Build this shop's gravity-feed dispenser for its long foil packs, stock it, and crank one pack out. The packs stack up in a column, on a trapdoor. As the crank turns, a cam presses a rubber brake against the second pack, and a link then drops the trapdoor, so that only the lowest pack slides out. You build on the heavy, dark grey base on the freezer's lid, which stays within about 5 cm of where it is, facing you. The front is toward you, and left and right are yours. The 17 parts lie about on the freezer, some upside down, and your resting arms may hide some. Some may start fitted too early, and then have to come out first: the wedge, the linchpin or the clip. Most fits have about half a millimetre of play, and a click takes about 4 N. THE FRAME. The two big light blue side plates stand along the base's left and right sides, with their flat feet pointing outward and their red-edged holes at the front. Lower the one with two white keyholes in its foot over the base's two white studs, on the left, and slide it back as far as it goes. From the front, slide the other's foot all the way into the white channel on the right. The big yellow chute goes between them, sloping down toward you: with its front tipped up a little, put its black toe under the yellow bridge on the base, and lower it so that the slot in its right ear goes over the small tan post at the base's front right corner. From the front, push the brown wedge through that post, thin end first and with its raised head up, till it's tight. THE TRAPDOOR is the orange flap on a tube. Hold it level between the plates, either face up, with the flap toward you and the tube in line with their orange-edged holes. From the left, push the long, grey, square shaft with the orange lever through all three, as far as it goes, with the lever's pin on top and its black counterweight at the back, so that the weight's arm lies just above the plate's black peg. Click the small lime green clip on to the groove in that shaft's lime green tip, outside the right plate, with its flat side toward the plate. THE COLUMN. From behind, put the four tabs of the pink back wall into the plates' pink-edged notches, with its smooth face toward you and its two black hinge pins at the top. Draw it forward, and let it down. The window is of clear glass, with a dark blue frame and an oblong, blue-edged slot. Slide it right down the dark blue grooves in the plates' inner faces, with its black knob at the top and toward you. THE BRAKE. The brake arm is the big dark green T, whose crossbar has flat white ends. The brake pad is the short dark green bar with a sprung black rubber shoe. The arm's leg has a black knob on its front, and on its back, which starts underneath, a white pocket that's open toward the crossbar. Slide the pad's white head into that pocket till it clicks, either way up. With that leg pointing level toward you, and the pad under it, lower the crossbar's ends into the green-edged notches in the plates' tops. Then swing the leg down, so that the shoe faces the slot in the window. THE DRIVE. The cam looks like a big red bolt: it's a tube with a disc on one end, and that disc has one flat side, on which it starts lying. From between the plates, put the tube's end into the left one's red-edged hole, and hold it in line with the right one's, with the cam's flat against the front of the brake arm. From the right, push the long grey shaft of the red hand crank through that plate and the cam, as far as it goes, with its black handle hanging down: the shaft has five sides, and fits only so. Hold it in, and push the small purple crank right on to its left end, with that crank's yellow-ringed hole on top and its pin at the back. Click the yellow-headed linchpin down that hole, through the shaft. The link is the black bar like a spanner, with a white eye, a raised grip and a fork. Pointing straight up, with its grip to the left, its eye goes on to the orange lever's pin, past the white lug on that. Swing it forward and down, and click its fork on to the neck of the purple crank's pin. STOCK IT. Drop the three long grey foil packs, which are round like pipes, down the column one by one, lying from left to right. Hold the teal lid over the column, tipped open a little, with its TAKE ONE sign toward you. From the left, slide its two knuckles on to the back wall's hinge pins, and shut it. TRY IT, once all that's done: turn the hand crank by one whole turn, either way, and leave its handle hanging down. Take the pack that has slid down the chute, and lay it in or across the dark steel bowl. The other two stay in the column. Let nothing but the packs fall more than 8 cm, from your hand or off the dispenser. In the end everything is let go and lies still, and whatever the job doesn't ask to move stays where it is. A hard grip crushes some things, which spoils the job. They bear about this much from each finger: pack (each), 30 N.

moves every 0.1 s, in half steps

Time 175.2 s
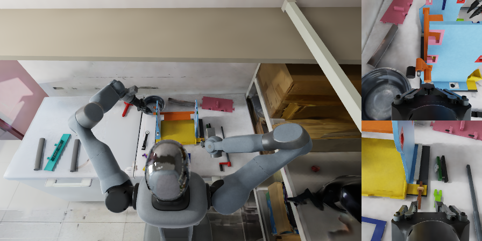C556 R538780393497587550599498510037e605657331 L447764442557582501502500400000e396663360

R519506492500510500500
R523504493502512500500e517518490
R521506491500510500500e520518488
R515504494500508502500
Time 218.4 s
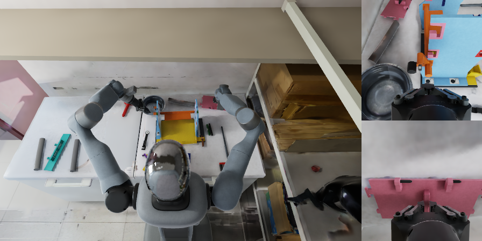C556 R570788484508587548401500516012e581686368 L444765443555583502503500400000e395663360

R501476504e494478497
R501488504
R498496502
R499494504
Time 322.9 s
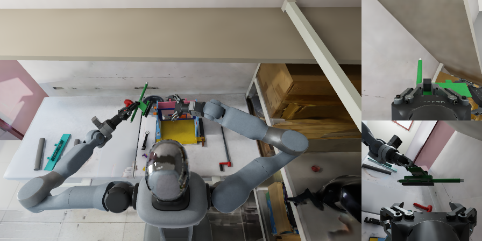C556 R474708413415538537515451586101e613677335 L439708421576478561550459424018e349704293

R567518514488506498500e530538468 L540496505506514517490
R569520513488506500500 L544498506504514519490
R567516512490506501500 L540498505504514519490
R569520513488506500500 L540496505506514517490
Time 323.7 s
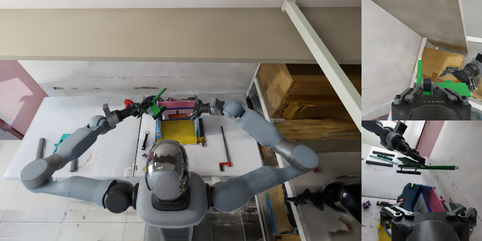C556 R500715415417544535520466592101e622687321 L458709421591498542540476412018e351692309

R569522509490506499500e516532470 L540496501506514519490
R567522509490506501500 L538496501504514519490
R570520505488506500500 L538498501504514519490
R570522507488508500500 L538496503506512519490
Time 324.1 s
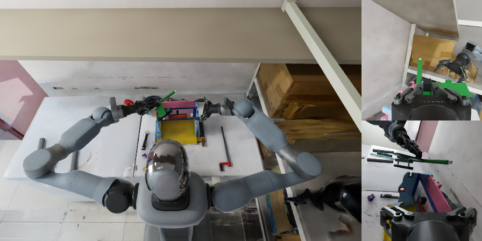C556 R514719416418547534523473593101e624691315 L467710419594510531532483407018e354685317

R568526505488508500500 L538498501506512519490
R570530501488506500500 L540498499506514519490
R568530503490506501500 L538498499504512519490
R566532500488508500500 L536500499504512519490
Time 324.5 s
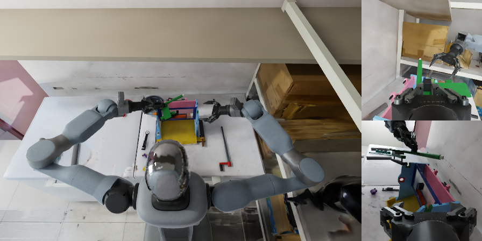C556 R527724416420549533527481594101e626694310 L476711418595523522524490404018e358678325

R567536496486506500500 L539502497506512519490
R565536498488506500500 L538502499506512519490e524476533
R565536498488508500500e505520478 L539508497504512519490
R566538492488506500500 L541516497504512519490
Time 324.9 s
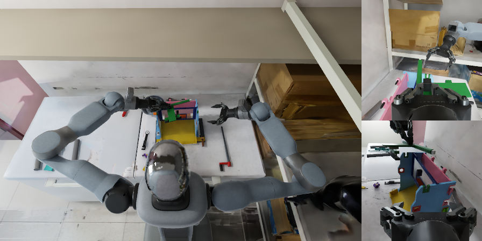C556 R539731414421552531531490595101e627697305 L484714416592536513516496401018e364672332

R561536494488506500500 L537522495504512519490
R559536493488506500500 L531520496502510514490
R556536491488506500500 L522516499503508510490
R551532494490506501500 L518514500503506508490
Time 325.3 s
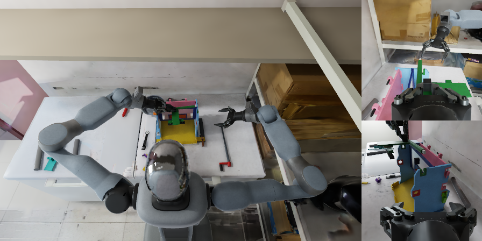C556 R550738413421554530534497594101e627698302 L491719414589546506508499400018e370668338

R541524495492504501500 L514512502501504508490
R527516495 L508506503
R512510498 L510508503501502504490
R504506499 L512512502501504506490
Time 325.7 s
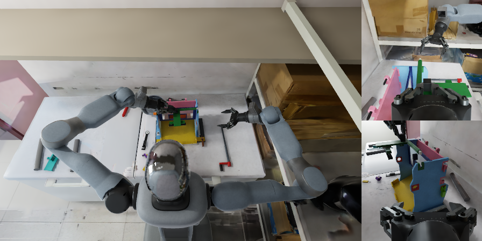C556 R554739412422555530535500594101e628699301 L493721414587549504505499400018e372666340

R504506499 L512510502
R504506499 L503508504
R504506499 L497510506
R502504498 L497510506
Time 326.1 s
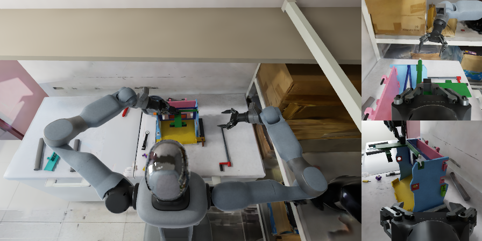C556 R554740412422555529535500594101e628699301 L494723413586551503503500400018e374666342

L498512504
L498514504
L498512504
L497506506
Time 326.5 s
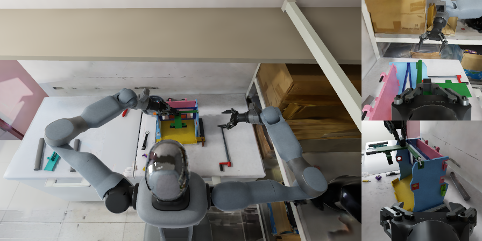C556 R554740412422555529535500594101e628699301 L494726413586551503503500400018e374667342

L497500506
L498498504
L498498504
L497498506
L498498504
hold
L500504502
L500510502
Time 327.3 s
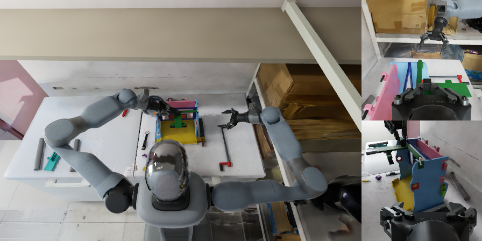C556 R554740412422555529535500594101e628699301 L494726414586550504504500400018e373667342

L500514500
L500514500
L500512500
L500514500
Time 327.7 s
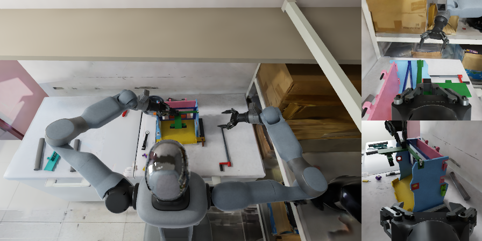C556 R554740412422555529535500594101e628699301 L494728414586550503504500400018e373668343

L500516500
L500518500
L500512500
L500510500
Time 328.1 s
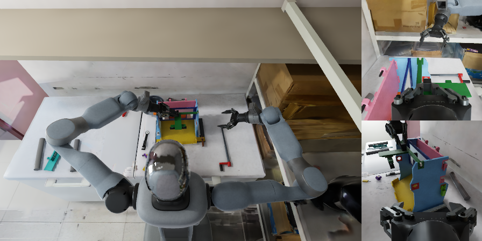C556 R554740412422555529535500594101e628699301 L494730414586550503504500400018e373668344

L500510502
L500510502
L500508502
L500504502
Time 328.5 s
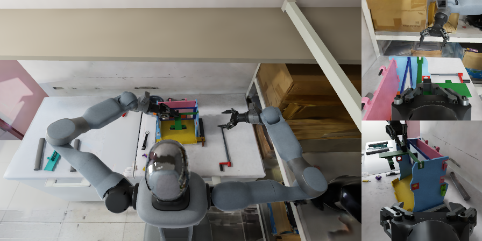C556 R554740412422555529535500594101e628699301 L494731414586550503504500400018e373669343

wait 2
L500504500516498502490
L500506498532498502490
L499508494536500503490
L499508494536500503490
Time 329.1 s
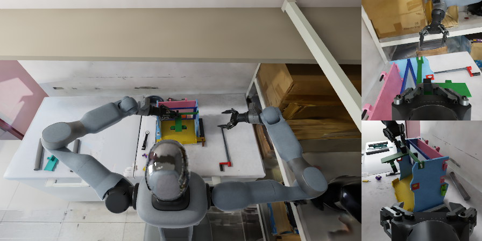C556 R554740412422555529535500594101e628699301 L495733413586549514503522403018e370670340

L499508496536498503490
L499508496536498501490
L499508496536500501490
L498508498536500503490
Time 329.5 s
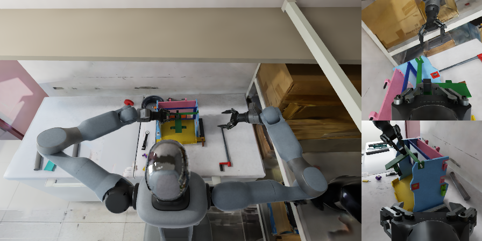C556 R554740412422555529535500594101e628699301 L495734413585544528503549413018e366672335

L498508500536498503490
L498510500534498502490e481526488
L498510500534500500490e483528490
L498510502534498500490
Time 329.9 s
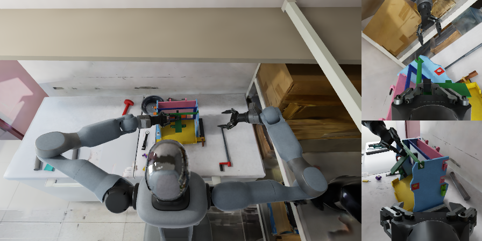C556 R554740412422555529535500594101e628699301 L495736413585537537502568427018e363676333

L498508502534498500490
L498508502536498503490
L498508504536498503490
L498510504534498500490
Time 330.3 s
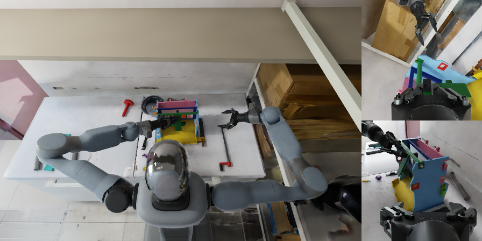C556 R554740412422555529535500594101e628699301 L495737414584525548501588452018e362679333

L495510505534498500490
L495508505534498502490
L497508506534498502490
L499508508536500501490
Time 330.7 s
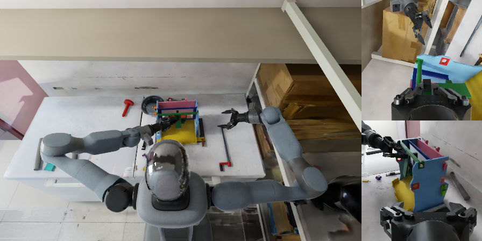C556 R554740412422555529535500594101e628699301 L494738415584512553500597477018e362683336

L497506506520500501490e501520510
L498504504e496512499
L498500504
L498500504
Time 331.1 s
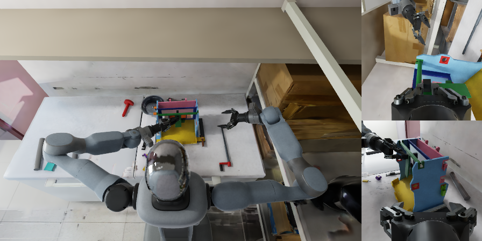C556 R554740412422555529535500594101e628699299 L494739415584509553500598483018e363685337

L498500504
L498500504
L498500504
L498500504
hold
R504498482498508500500 L498500502500498500514
R509496463496516501500 L498500502500498500512
R509492443494522501460 L492498497500500500509
R509490433492524501460 L491498489
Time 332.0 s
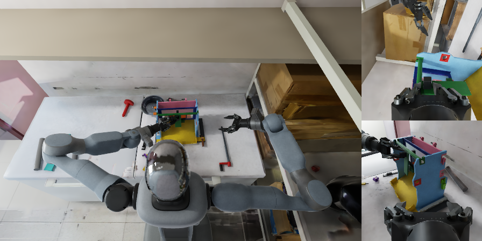C556 R557741404426556537548505588082e628702287 L493739416583509554500599483028e362686336

R503490446494518499460 L491498489
R505492446494520497464 L484498480
R510494437492524497476 L473496472
R506494450494518499487e482500431 L479496477
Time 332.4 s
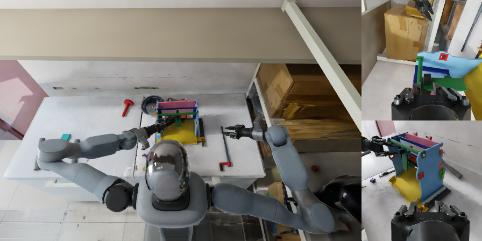C556 R560740392434560545562509578039e625706269 L488738413583509555500599483028e358687329

R506496452493520495500e482486435 L479496475
R518508440485528492500 L472496470
R518510440483528492500 L471518472501504504500
R519522446481528488500 L479538471505506509500
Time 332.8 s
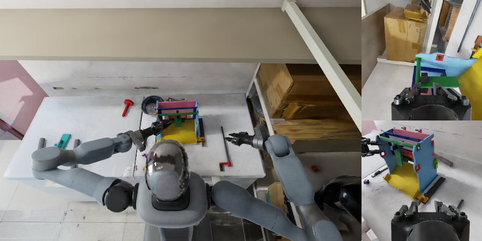C556 R564741382446567552577513563036e619695254 L482740408584511553497599485028e354689321

R515528460483522488500 L473552472505506511516
R510528469485518490500 L469558472504506513516
R511526477485518490500e473416493 L469560476504504513511
R512528483485516490500e477416505 L467560476504504513500
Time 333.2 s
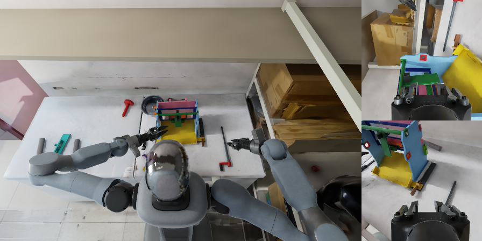C556 R567746376459576551586513549036e613677250 L476752403585516550487599490043e352693315

R511532489485516490500 L465560477504506515500
R511532491485516490500 L464556479504504515500
R509536495485514490500e489436537 L459556489506504515500e491520473
R510542499485516488500e496438550 L456554496506504517500
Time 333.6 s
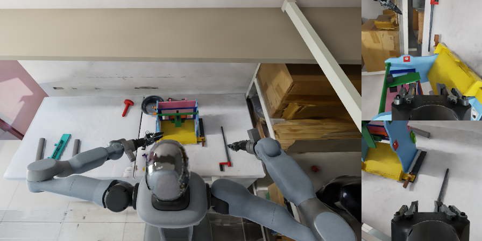C556 R570753375471583547593511536036e611665255 L468764400584524548476597495044e350696310

R508542501485516488500 L453552502506502517500
R503542504485514490500 L452544510506502517500
R503546510485514490500e512468578 L447544520506502519500
R505548511483514490500e510466584 L448538526508502519500
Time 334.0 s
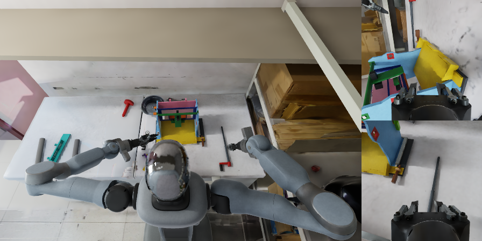C556 R572762377484590541597507523036e613659268 L457773403581532548463593500044e350697307

R504552513483512490500 L448532532508500519500
R504552519485514488500 L447526538509500521500
R502552516485514490500e506486599 L449522538509502521500
R500552518485512490500e490470610 L452516542509502521500
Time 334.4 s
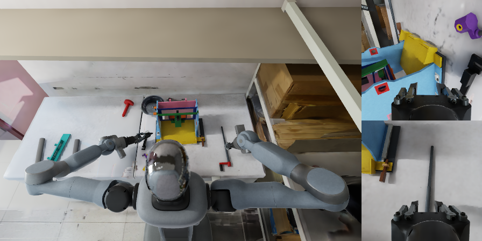C556 R572771380493594533599503514036e616658285 L447778409577540550451587505044e350696307

R508556519486514486500 L451510550509500521500
R502556518485514488500 L453506551509500521500
R501532510491508493500e468466577 L453504551509500521500
R501508506e463454536 L455502553509500521500
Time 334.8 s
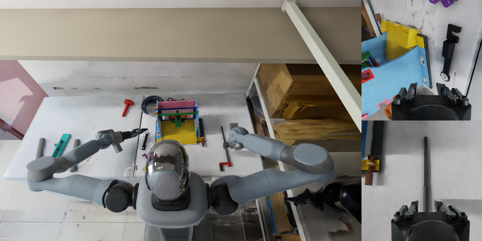C556 R573780383504597525600495505036e612653306 L436780421568549554437577510044e351694311

R504498502 L457500553509500521500
L457498553511500524500
Re477472509 L455496557511500524500
Re468464514 L459494555509500521500
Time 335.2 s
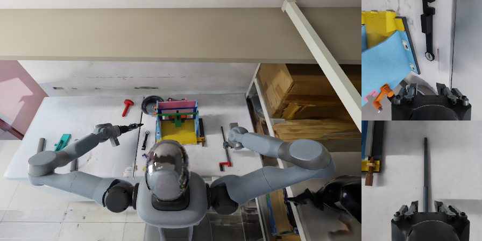C556 R573780383503597525600495505036e608649308 L427781430561555557426566515044e352691316

L457494555509500523500
L455494555509500523500
L457492553509500521500e509492521
Re466466514 L457494551509500523500e509492523
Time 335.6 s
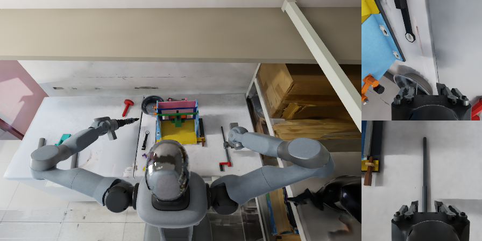C556 R573780383504597524600495505036e607647309 L416779443549561562415550518044e355688321

Re462462517 L457498551509500525500
L462496548509500523500
L458496549509500521500
L455500551507500523500
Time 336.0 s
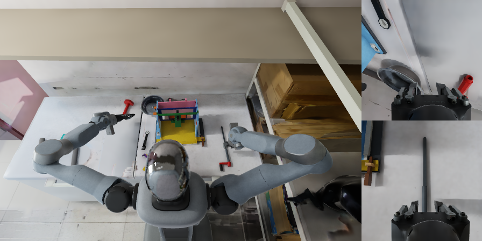C556 R573780383504597524600495505036e603643310 L409779452540564566409536521044e357685326

Re472474513 L458500547507500523500
Re468472514 L458502545507500523500
L456508545507500525500
L460510541507500523500
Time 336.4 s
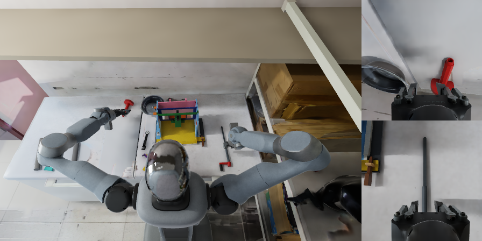C556 R573780383504597524600495505036e600640312 L398779463527566571404516522044e361683333

L477508521502500512500
L482512514501500510500
Re477482509 L480516516502500512500
Re477482509 L482516516503500510500
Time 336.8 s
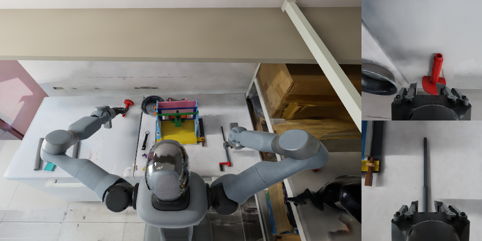C556 R573780383504597524600495505036e598639313 L394780467521566572403508521044e363682337

L484516512501500508500
L489512511501502508500
L493510507499502508500
L493508505499500506500
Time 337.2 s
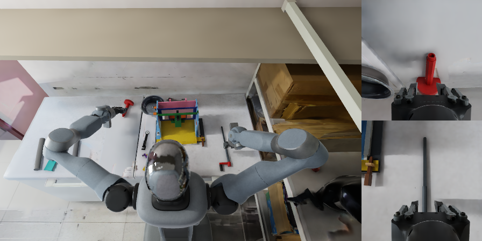C556 R573780383504597524600495505036e597639313 L391782469518566573402503521044e364683339

Re483486508 L495508505501500504500
Re483486508 L493510505501502506500
L495510505499502506500
L499506504
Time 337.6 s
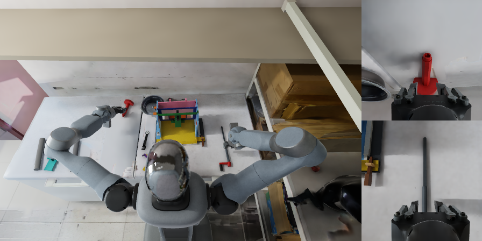C556 R573780383504597524600495505036e595637314 L389783471516566573402500521044e365683341

L502506500
L504504499
L504502499
L504502499
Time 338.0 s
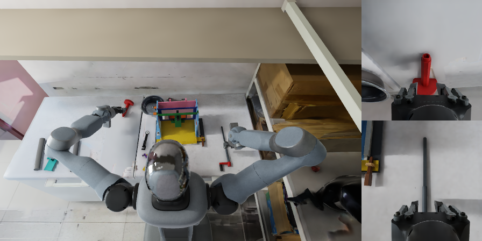C556 R573780383504597524600495505036e595637315 L389783471516566573402500521044e366683342

L504502499
L504502499
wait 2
R501530506 L508520519
R500558512 L513540538
R501548506 L508532529
R501534508e519528525 L499522526
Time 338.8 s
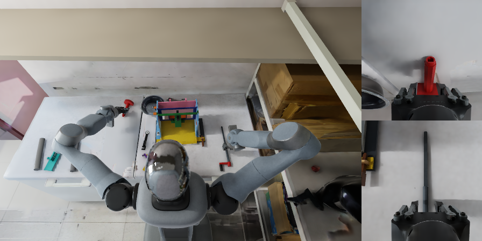C556 R574789385504597524600495505036e597642322 L391790476516567573402499522044e370686348

R500536512e519532525 L498522532
R501530508 L505520525
R501518506 L498510516
R501506506 L497502510
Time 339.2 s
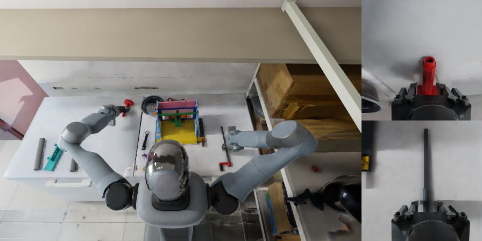C556 R574794386504597524600495505036e599646326 L392793480516567573402499522044e373689352

L499498504
R499500504502500502464 L500498502500498500460
R499500504502500502464 L500498502500498500460
R500498502500500500476 L502498502500500500469
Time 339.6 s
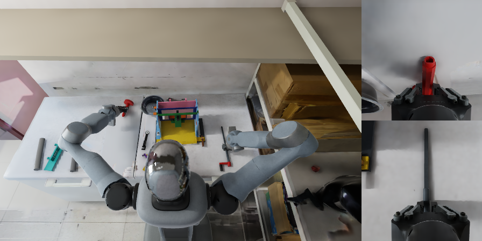C556 R574794386503597524600496505015e599647326 L391793480515567573402499521022e373689352

R500498502500500500486 L504498501500500500479
R500498502500500500486 L502498500500500500479
R500498502500500500486 L502498502500500500479
R500494502 L500494502
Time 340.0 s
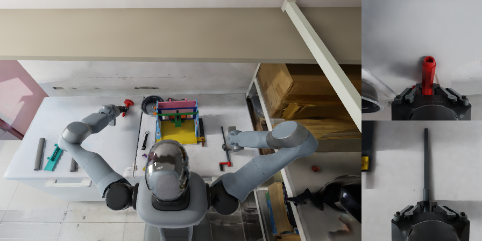C556 R574794386503597524600496505015e599646326 L392793480515567573402499521022e373689352

R500492500 L500490500
R500482500 L500478502
R500472498 L498470500
R498468500 L494466499
